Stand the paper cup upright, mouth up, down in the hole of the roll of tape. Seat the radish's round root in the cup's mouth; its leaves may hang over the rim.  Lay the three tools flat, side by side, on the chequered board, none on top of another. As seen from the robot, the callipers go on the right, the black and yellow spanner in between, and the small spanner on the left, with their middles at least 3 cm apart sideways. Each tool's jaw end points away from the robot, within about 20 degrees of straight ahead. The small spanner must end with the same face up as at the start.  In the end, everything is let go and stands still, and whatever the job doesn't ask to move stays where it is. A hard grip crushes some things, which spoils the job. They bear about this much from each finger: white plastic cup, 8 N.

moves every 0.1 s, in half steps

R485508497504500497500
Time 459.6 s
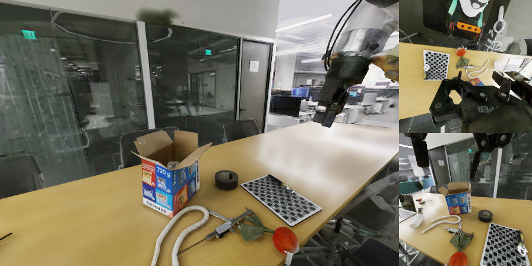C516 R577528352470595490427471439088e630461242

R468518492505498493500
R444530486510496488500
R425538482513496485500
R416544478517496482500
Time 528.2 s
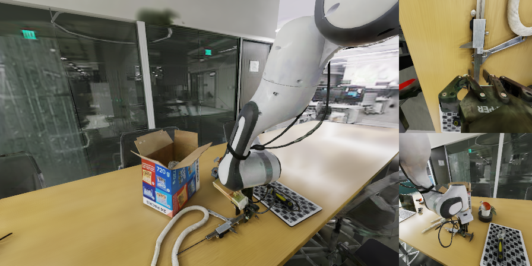C516 R537628380500600501448499585041e562471318

R500498500500500500460
R500498500500500500469
R500498500500500500479
R500498500500500498484
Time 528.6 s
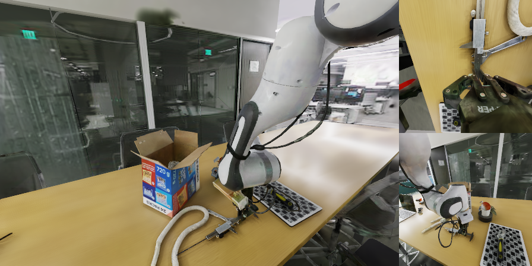C516 R537628380500600501448499585017e562471318

R500498500500500498484
R500498500500500498484
hold
hold
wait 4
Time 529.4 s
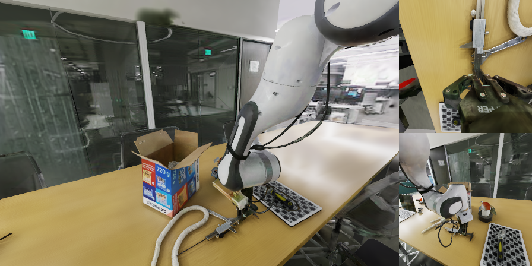C516 R537628380501600501447499585017e561471317

hold
hold
R502484500
R500466500
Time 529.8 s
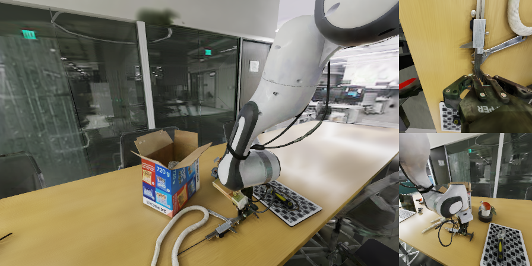C516 R537628380501600501448500585017e562470317

R502440502500494502490
R502418502501486504490
R522426518501474504490
R545444532501464504490
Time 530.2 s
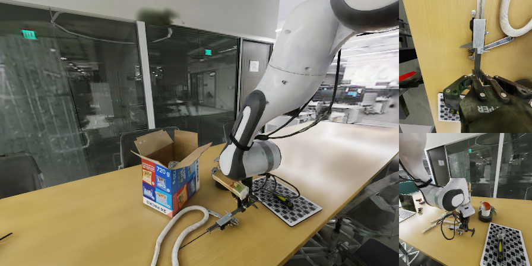C516 R538620384502600502442499581017e565467314

R553468530499466504490
R563484541499462504490
R566490548501458504490
R554490546501460504490
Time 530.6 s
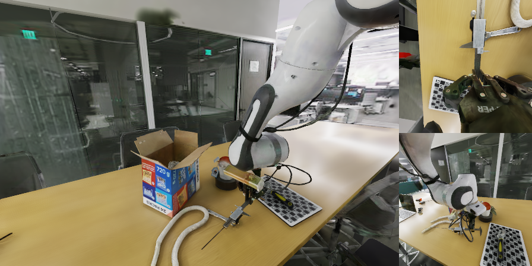C516 R548617391501600502428499570017e570465317

R549490554503458506490
R546488560503456506490
R539490555503458506490
R544492561503458504490
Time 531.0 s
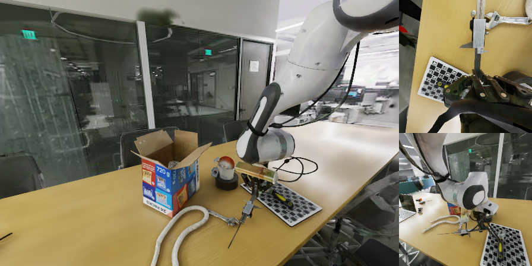C516 R555616398500600503418498557017e574465321

R547494562503454504490
R542498557501458504490
R544500561501456504490
R550502566498452502490
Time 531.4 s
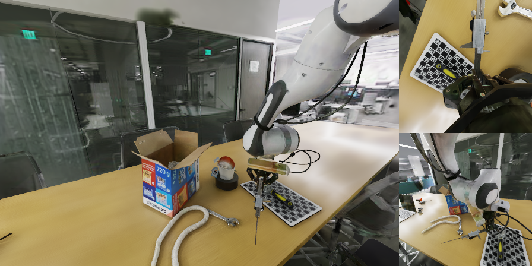C516 R564614408499600504407497537017e580466325

R537504554498460502490
R540506559498458500490
R541506563498452500490
R528506551498460502490
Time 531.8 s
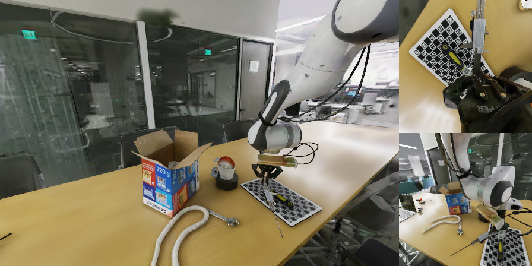C516 R571613415499600503402498520017e583468329

R534506559498458502490
R539504564498452500490
R531506553498460502490
R536504560498458502490
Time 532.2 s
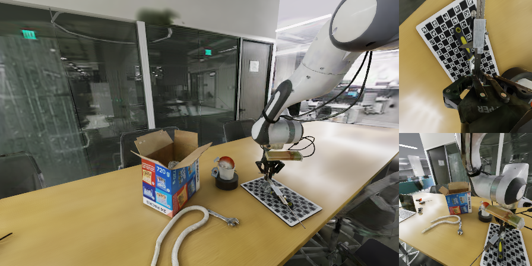C516 R578613423499600502400499500017e587470333

R539506566498454502490
R529506555498462502490
R532510561498458502490
R535514563496452501490
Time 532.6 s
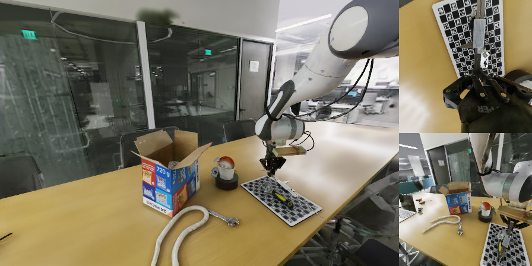C516 R585612430500600501402500482017e591473337

R527536554498460502490
R517554544498472502490
R506566531499482504490
R496554521499488504490
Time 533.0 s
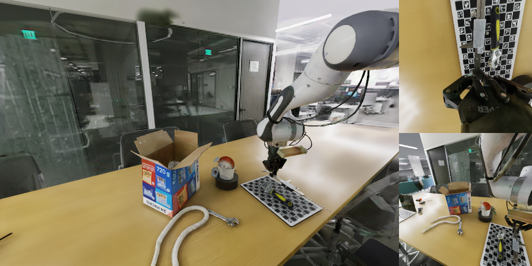C516 R591617435501600499405500467017e593479343

R489546518501490504490
R489538516503492506490
R489534516503494506490
R491532516505496505490
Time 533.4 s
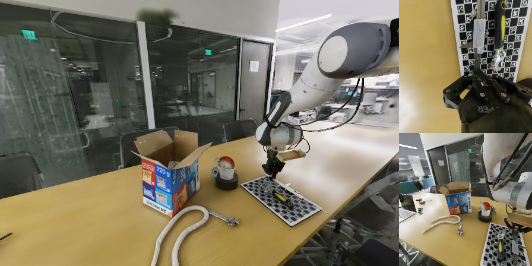C516 R590622436501600497406500466017e592482345

R493528516505496505490
R491528514505496505490
R491528514505496505490
R491528514505496505490
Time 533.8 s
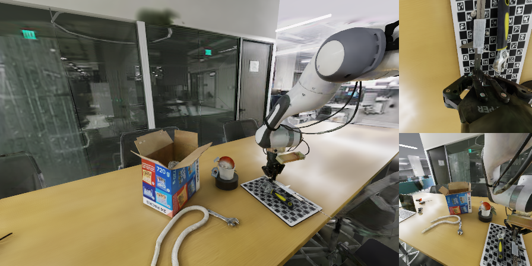C516 R590624436501600497406500466017e592484346

R491526514505496505490
R491520514505496507490
R491516514505496507490
R491512514505496507490
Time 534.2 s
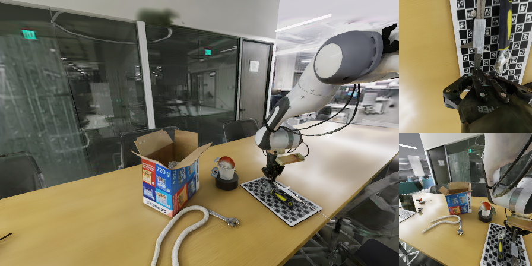C516 R590626436501600497406500466017e592485347

R491510514505496505490
R491510514505496505490
R492510512505496505490
R495508507
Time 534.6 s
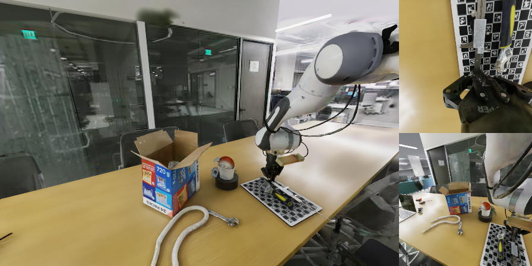C516 R590627437500600499407499464017e593486348

R496504503
R496504501
R496504499
R498504498
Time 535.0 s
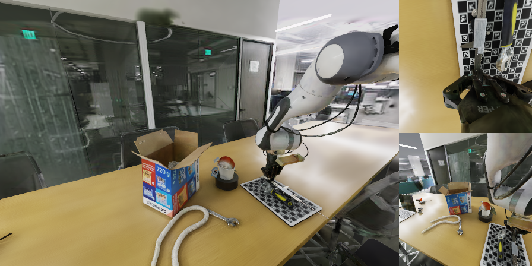C516 R590627438499600500407499464016e594486348

R498504498
R498504498
R498504498
R497504496
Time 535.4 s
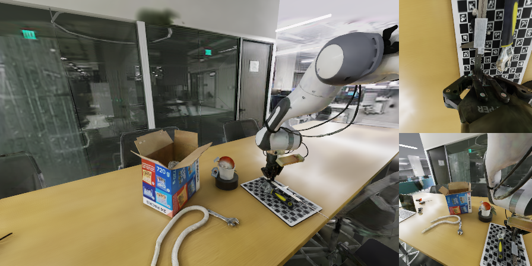C516 R590627438499600500407499464016e594486348

R497502496
R497502496
hold
hold
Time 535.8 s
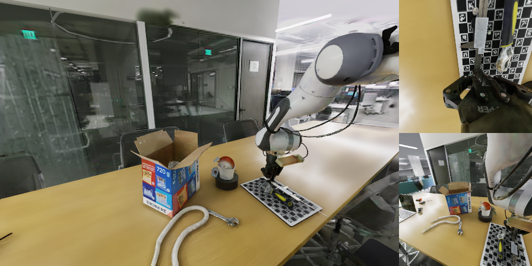C516 R589628438498600500407499464016e594486348

hold
hold
R502500498498500500522
R502500498498500500522
R502500498498500500522
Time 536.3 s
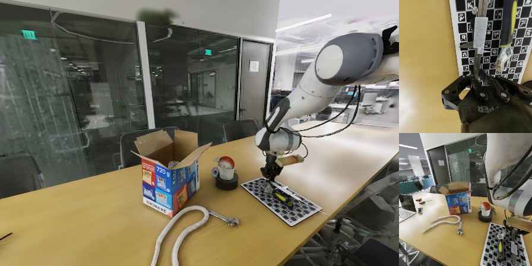C516 R589628438498600500407498464025e594486348

R504498499500500498513
R506498499
R506498501
R506498501
R506498501
R506498499
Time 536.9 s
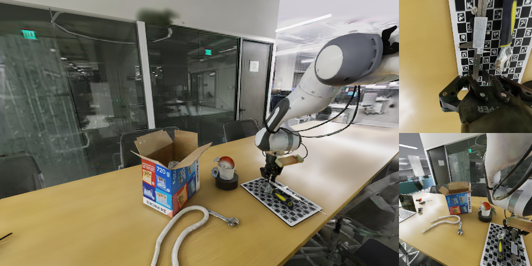C516 R589628438498600500407498464038e594486348

R506498499
R504498499
hold
hold
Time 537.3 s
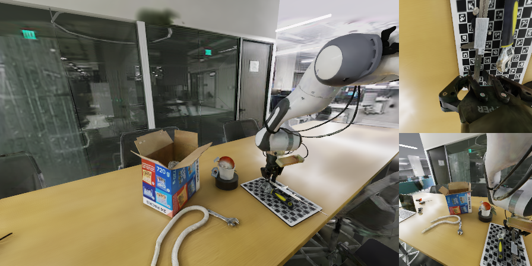C516 R589628438499600500407499464038e593486348

hold
R500480500
R500464500
R500430500
R500400498498498500500
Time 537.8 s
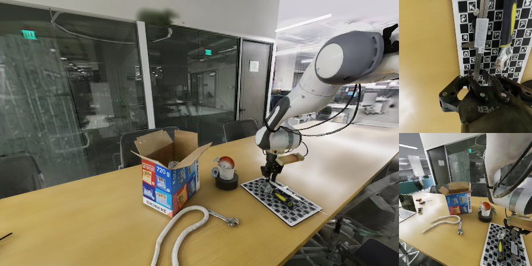C516 R589625438499600500407499463038e593484347

R477384478496490503500
R455382460496484503500
R435416439496482503500
R422452424496482503500
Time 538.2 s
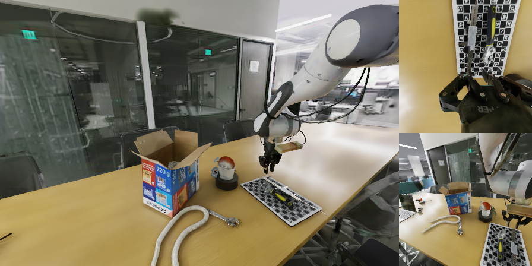C516 R583610436499600499409499458038e592476341

R417480418497484505500
R440494434498488502500
R443496440501490504500
R442494444503490504500
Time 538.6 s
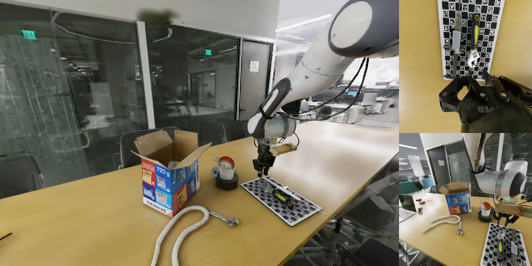C516 R573611427498600496413497451038e589473337

R431492440503488504500
R443488450503492504500
R441486448503492504500
R439486447503492504500
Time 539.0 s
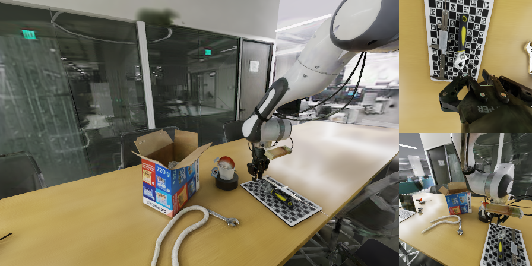C516 R564612420498600496416496446038e587471334

R429486440505490503500
R444486452504492501500
R441486448504490501500
R439486447504490501500
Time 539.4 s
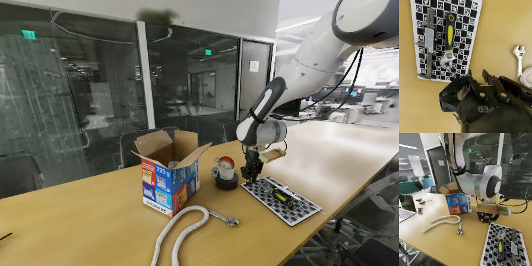C516 R555612413498600495419496442038e585469332

R431486440505488503500
R444486452505490503500
R443484450504488501500
R441484448504486501500
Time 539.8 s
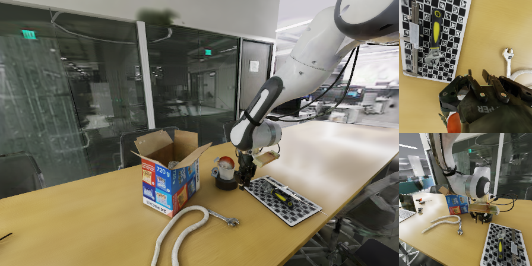C516 R546612406498600495423496436038e582468329

R432484442506484501500
R444484452504488501500
R441484448504488501500
R439482449504486501500
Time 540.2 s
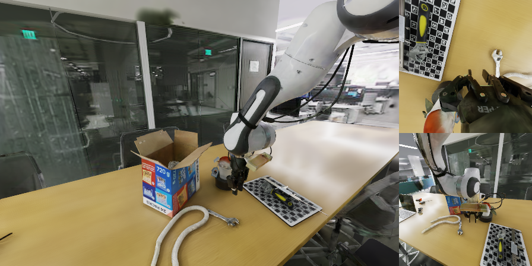C516 R536612399500600496429497430038e579467326

R432482444506484501500
R446484454507488503500
R446484454505490503500
R453484458505490503500
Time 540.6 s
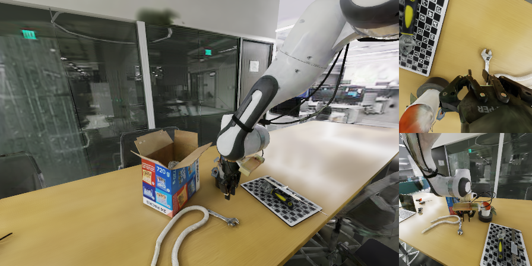C516 R526612391501600497435498424038e576466323

R456482462505490503500
R459482465505492503500
R465484468504494501500
R473484475504494501500
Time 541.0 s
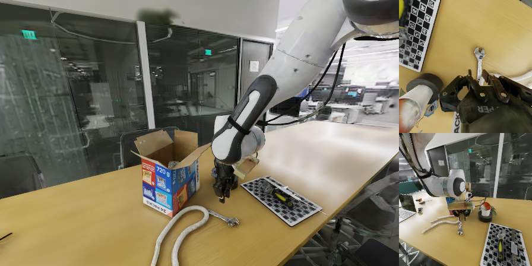C516 R520612386501600498439499421038e574466322

R477484478505496503500
R482484481
R482484483503498504500
R482484483
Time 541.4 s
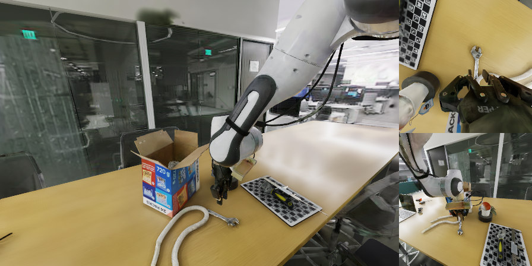C516 R518612384501600498441499419038e573466321

R482484481503496504500
R482484483
R487486486
R492486491
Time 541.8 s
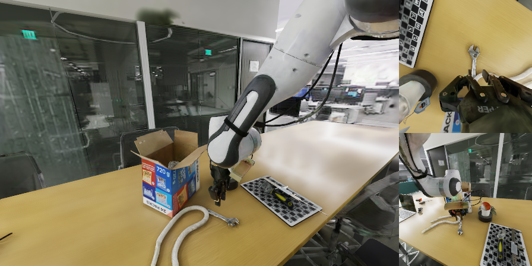C516 R516612383501600498443499418038e573466321

R496486493
R497486494
R497486494
R497486494
R497486494
R499488496
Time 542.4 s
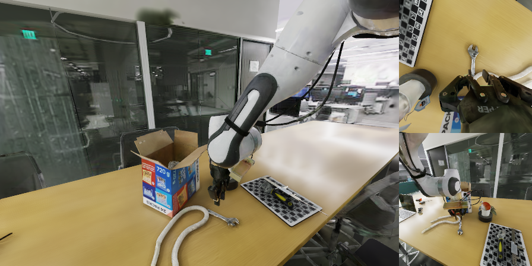C516 R515610382500600499443500418038e573465320

R502492498
hold
hold
R500504502
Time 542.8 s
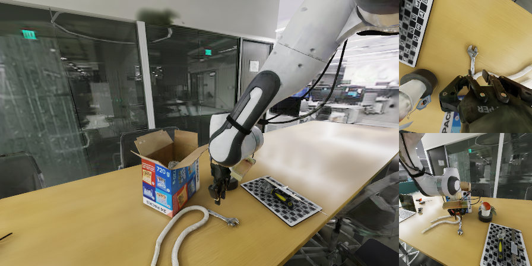C516 R516609382500600499442499418038e574464319

R498504502
R498504500
R498504500
R498504502
R498504502
R498504502
R498504502
R498518502
R498534502
R498556502
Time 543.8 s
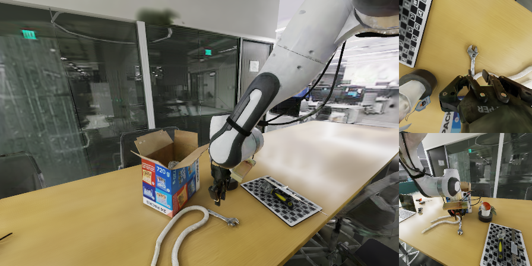C516 R515610382500600499442499418038e574465320

R498570502500498498500
R499558504
R497554507
R496544511
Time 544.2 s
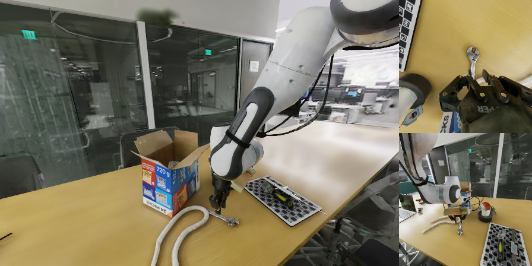C516 R516620380500600499443499418038e571469324

R494540513
R497536515
R497526515
R499524515
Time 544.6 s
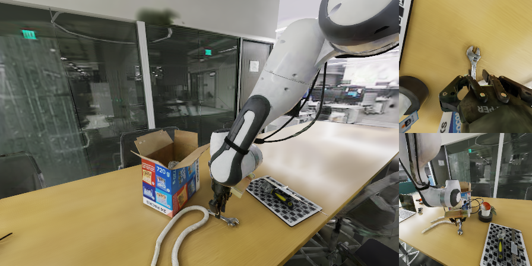C516 R515625380500600499443499418038e569472326

R499520515
R498522513504500499500
R498524513
R500524512
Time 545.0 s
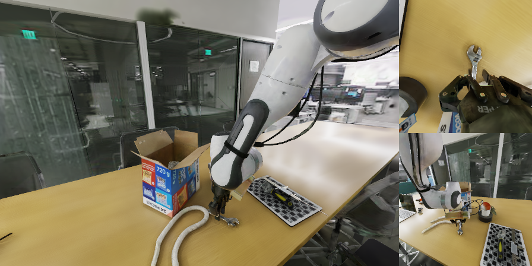C516 R515627381499600499444499417038e568474327

R500520510
R500514512
R498508513
R498504513
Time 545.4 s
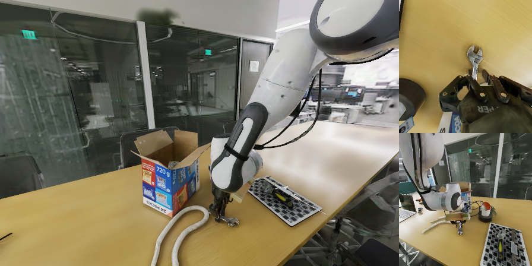C516 R515629381499600499444499417038e567475328

R498504513
R498504513
R500504508
R499504504
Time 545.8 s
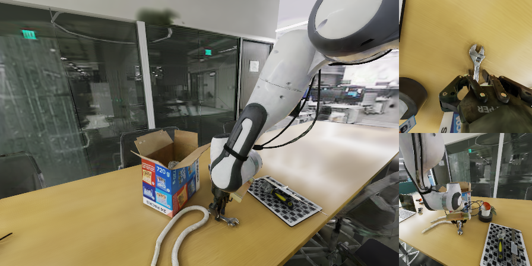C516 R515629382499600500443500418038e567475328

hold
hold
hold
hold
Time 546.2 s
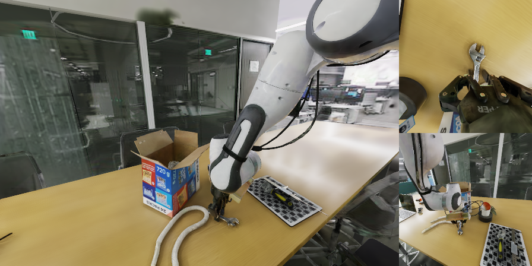C516 R515630382500600501443500418038e566476328

hold
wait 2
R502498498498498498462
R502498498498498498462
R502498498498498498465
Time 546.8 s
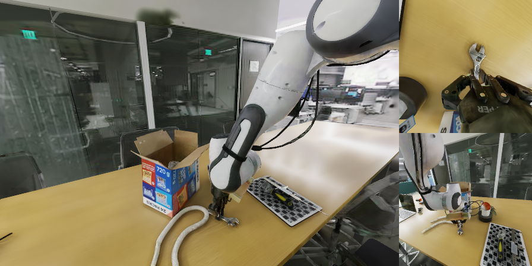C516 R515629382500600500443500418020e566476328

R502500498498500500475
R502500498500500500485
R502500498500500500485
R502500498500500500485
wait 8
R502482498
R502464498
R527446513502512500490
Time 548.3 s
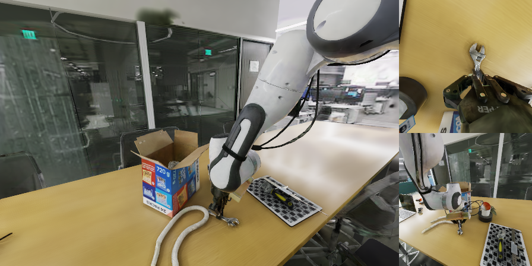C516 R515629382501600500443500418016e567475328

R552430528506524499490
R577432540510532498490
R592442541510534498490
R593454537510534498490
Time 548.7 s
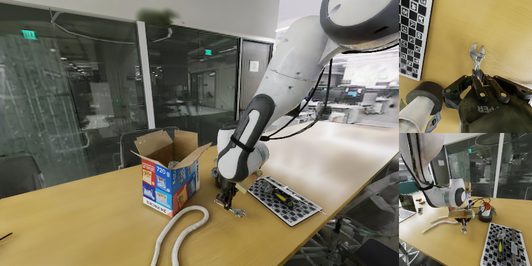C516 R526622389503600503432504427016e570471325

R570466525508528500490
R567472521507530503490
R569474521505534503490
R567476521503534506490
